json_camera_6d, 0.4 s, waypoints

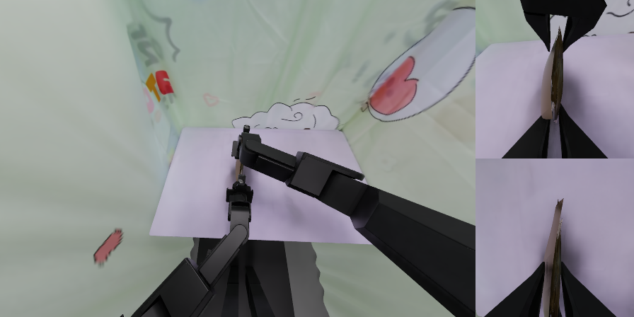R 18 -12 613, -12 26 96, 99 11 9, 24. L 7 103 589, 1 -50 86, 100 7 3, 12. Base. Camera 629, 0 -50 -87
{"right": {"position": [0.018, -0.012, 0.613], "rotation": [0.085, -0.958, 0.275, 0.989, 0.115, 0.094], "gripper": 0.024}, "left": {"position": [0.007, 0.103, 0.589], "rotation": [0.080, -0.861, -0.502, 0.997, 0.074, 0.032], "gripper": 0.012}, "base": [0.000, 0.000, 0.000]}

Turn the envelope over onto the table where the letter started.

{"right": {"position": [0.022, -0.018, 0.614], "rotation": [0.010, -0.962, 0.272, 0.993, -0.022, -0.115], "gripper": 0.019}, "left": {"position": [0.021, 0.096, 0.590], "rotation": [-0.113, -0.858, -0.501, 0.986, -0.033, -0.164], "gripper": 0.007}, "base": [0.000, 0.000, 0.000]}
